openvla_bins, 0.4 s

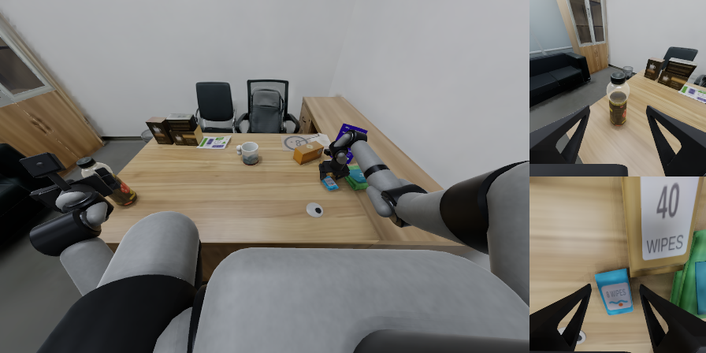R 315 8 726, 0 61 79, 100 -4 3, 74. L -521 10 429, -65 -39 65, 75 -47 47, 88. Base. Camera 552, 1 -69 -72

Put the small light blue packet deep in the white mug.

126 135 131 122 127 126 209 128 128 128 128 128 128 252 128 128 128
